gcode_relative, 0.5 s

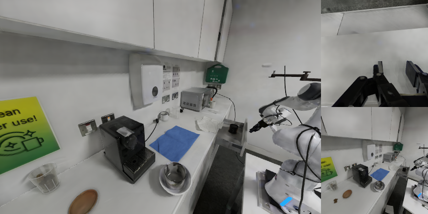R 640 147 -90, 4 50 -87, -100 7 0, 40. Camera -706 290 544, 71 61 -36, 65 -76 0

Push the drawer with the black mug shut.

G91 G1 X-0.4 Y22.1 Z-2.7
